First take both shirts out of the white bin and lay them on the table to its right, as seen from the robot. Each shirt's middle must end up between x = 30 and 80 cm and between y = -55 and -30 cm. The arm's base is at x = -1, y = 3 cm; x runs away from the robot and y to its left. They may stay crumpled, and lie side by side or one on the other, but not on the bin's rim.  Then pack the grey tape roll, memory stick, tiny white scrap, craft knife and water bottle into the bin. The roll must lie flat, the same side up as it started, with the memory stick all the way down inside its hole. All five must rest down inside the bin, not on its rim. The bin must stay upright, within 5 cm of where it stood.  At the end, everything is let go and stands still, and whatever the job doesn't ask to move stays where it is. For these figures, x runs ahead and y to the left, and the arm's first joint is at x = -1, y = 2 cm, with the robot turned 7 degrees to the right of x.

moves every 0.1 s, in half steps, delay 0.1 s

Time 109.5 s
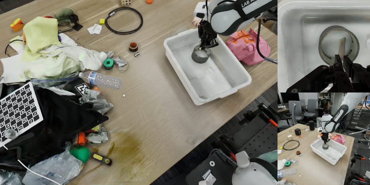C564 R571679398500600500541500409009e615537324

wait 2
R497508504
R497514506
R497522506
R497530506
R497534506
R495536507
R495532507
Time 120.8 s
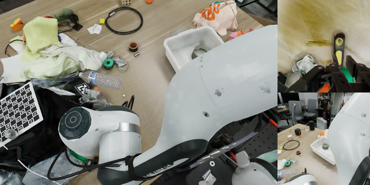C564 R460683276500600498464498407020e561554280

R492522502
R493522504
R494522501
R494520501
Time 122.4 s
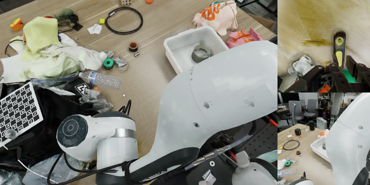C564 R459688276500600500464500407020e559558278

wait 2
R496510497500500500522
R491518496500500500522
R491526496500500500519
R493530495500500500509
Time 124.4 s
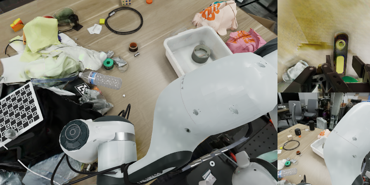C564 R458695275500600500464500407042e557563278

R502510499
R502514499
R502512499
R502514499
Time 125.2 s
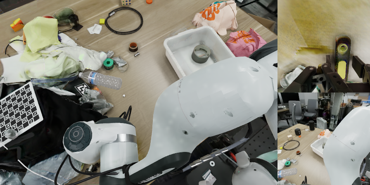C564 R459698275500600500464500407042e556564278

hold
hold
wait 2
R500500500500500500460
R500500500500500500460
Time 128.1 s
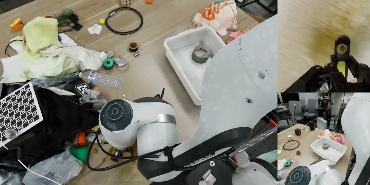C564 R484680286500600502459502409026e573537282

R582462533496506500490
R585462536496510500490
R588462537496510500490
R594460544496514500490
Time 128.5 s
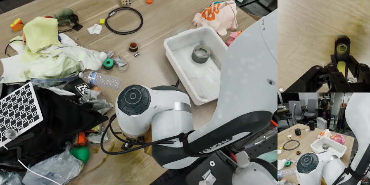C564 R495677294500600502452502412026e579531284

R580466534496510500490
R583464537496510500490
R586464538496510500490
R594464544496512500490
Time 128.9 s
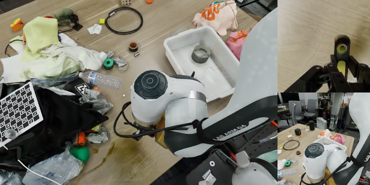C564 R502675300501600502446502416026e584527285

R580468534496508502490
R581466536496508502490
R583466537496510502490
R592464544496512502490
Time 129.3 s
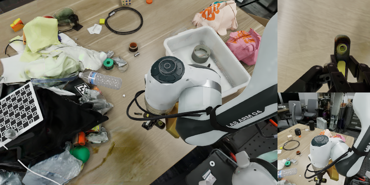C564 R513672308501600502439502421026e591523286

R577468533496508502490
R581468536496508502490
R583468537496510502490
R589466543496512502490
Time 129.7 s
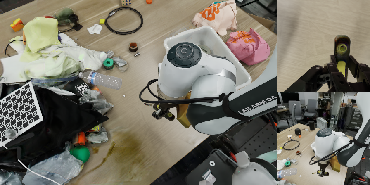C564 R521669315501600501434502424026e596520286

R575470534496508502490
R578472535496508502490
R581474536496510502490
R589474543496512502490
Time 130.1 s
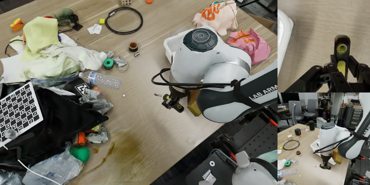C564 R530667322501600501429502430026e601518286

R576478532497508504490
R577478533499508503490
R580480534499510503490
R585480540497512504490
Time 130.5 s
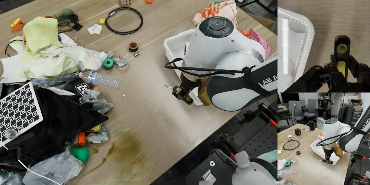C564 R541665331502600501423502436026e607515286

R571482530497508504490
R574484533497508504490
R577486533497508504490
R584488541497510504490
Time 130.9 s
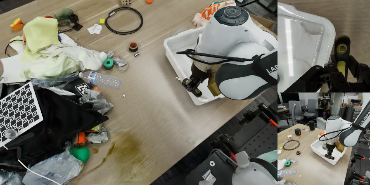C564 R549664337501600501420502441026e610515287

R571488530497508504490
R572490532499508503490
R573490534499510503490
R581490540497512504490
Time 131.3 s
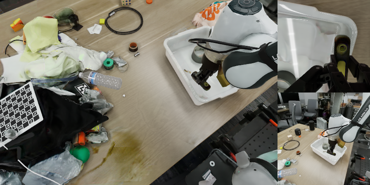C564 R558664345502600501415502447026e613514288

R568490529497508504490
R569494531497508504490
R572496532497510504490
R578500540497512504490
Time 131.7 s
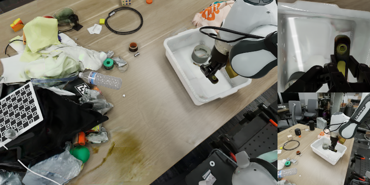C564 R568664353502600501412502453026e615514289

R564500529497508504490
R560518527499508503490
R555536527499510503490
R557554530497512504490
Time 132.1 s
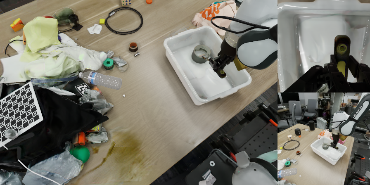C564 R577665359502600501409502459026e616515292

R548550522497508504490
R536564517
R523576513
R516590512
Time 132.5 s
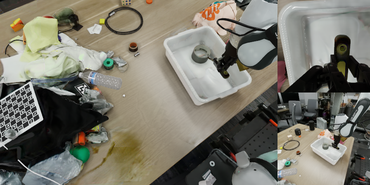C564 R583673362501600501407501464026e614518299

R510576510
R506574506
R500566504
R496560502
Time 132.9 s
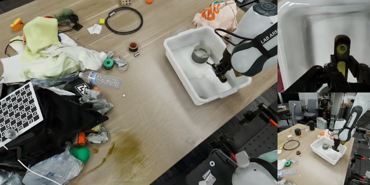C564 R585684363502600501407502464026e609524307

R498554501
R498546501
R498532501
R498526501
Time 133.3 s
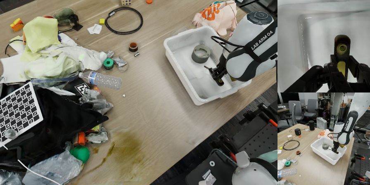C564 R585691363502600501407502464026e607529312

R499522498
R499520498
R501522497
R499522498
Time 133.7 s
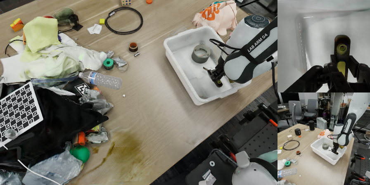C564 R585694364502600501407502464026e606531314

R499520498
R499514498
R501508497
R501504497
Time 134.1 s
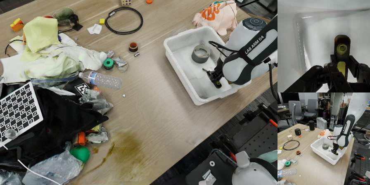C564 R585696364502600501407502464026e605533316

R500502496
R500500496
R500500496
hold
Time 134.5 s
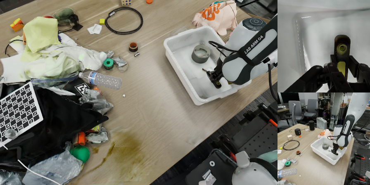C564 R584696364501600500407501464026e605533316

hold
hold
hold
hold
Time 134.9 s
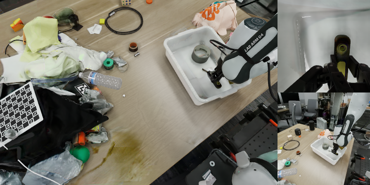C564 R585697364500600500407500463026e606533317

hold
hold
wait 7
R501500497500502500517
R501500497500502500517
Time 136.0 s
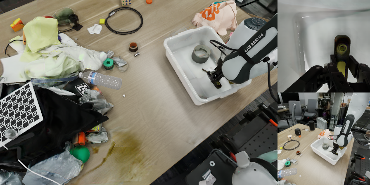C564 R585697363500600500407500463029e606533317

R501500497499502498517
R500498500500500500509
R497498504
R497498504
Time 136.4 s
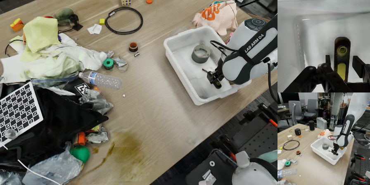C564 R585697363500600500407500463042e607532316

R497498504
R497498504
R497498504
R497498504
R497498504
R498462501
R501426497
R501382490
R504350478
R484340470496494497500
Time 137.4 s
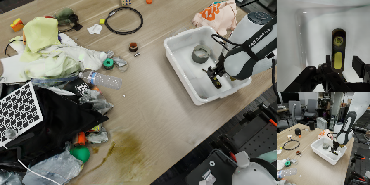C564 R583686365499600501407499462042e609526309

R461340466497488499500
R441380466499482498500
R432422471499480498500
R428456475499480498500
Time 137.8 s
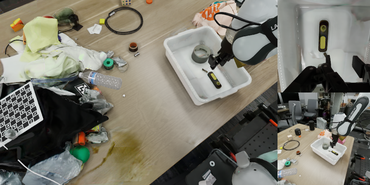C564 R572664362496600502412498453042e615516295

R448484483498486496500
R442496493498486496500
R435502501500484496500
R419506505500482496500
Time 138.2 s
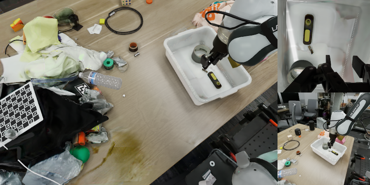C564 R563661360495600503415497447042e614515292

R433510507499484494500
R429514507497484495500
R425516509497484495500
R414516510500482496500
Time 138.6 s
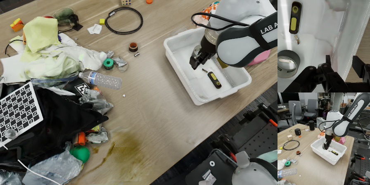C564 R551661360494600504420497440042e610517293

R431516510499484494500
R428516509499482494500
R424516511499482494500
R414516513500480496500
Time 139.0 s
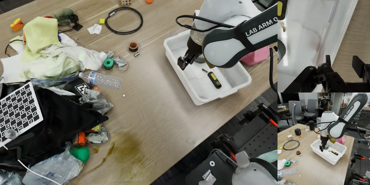C564 R539661360493600504426497433042e606519295

R431516510500484496500
R428518509500482496500
R424520511500480496500
R414520510500476496500
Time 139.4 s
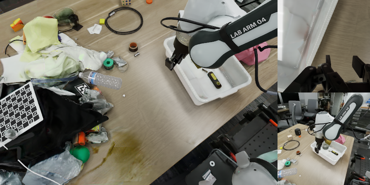C564 R526661359491599505432497426042e601523298

R431520510499480494500
R429520511499480494500
R424520511500478496500
R413520511502476495500
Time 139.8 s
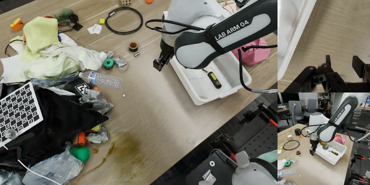C564 R514661359490599504439497421042e596526300

R429522511502480495500
R426524510502478495500
R422524511500478496500
R413524511500476496500
